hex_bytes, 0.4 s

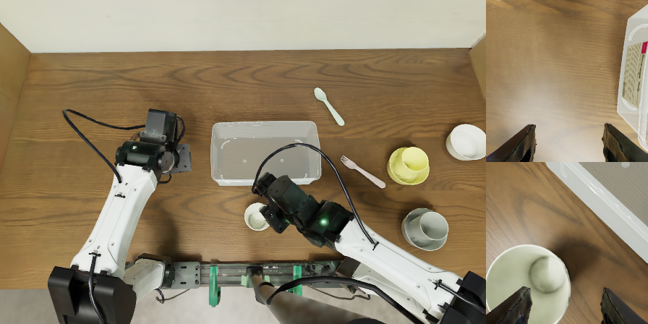R 66 798 146, -40 87 29, 69 8 72, 45. L -177 757 259, 3 95 32, 99 -6 10, 45. Camera 922, 0 95 32, 100 0 0

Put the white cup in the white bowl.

8068047FC7F77F98058058087F77FD800800800818
